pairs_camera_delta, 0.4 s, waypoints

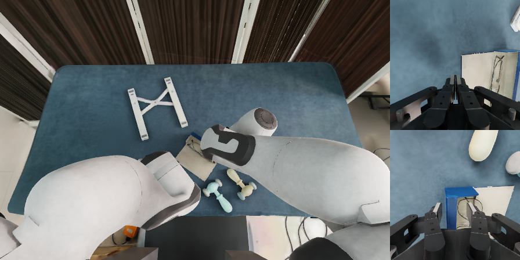R 102 83 852, -26 35 90, -56 71 -43, 38. L -78 158 842, 29 -4 96, 50 -84 -19, 1. Camera 870, 0 -39 -92

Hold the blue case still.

R: position x=+0 y=-1 z=+6 rotation rx=+0.1 ry=-0.4 rz=-0.4 grip=-38 | L: position x=+3 y=-4 z=+10 rotation rx=-0.6 ry=+0.1 rz=-0.3 grip=-1
